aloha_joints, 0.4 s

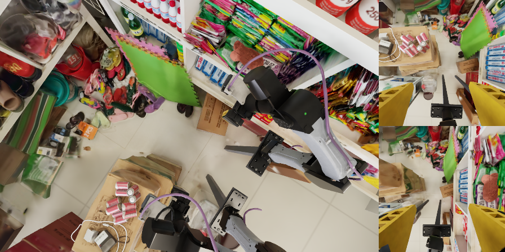R joints -12 77 98 -83 -6 -12, 276 -198 314, 47 2 -88, 3 -100 -1, 93. L joints 12 75 87 -77 4 8, 276 210 276, 43 3 -90, 7 -100 0, 93. Camera 320 -3 962, 5 -7 -100, -83 -55 0
[0.216, 1.308, 1.524, -1.342, 0.066, 0.133, 1.00, -0.202, 1.345, 1.703, -1.453, -0.111, -0.202, 1.00]

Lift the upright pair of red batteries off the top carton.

[0.117, 1.183, 1.127, -0.831, -0.222, -0.171, 1.00, -0.202, 1.345, 1.703, -1.453, -0.111, -0.202, 1.00]
